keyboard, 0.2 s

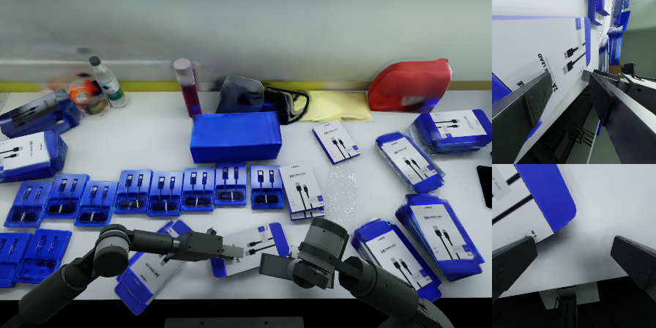R 114 763 89, 3 99 16, 98 0 -19, 86. L -31 745 121, 85 53 -3, 53 -85 -2, 41. Camera 800, 0 89 47, 100 0 0

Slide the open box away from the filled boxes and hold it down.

R> a1 s2 L> s2 x1
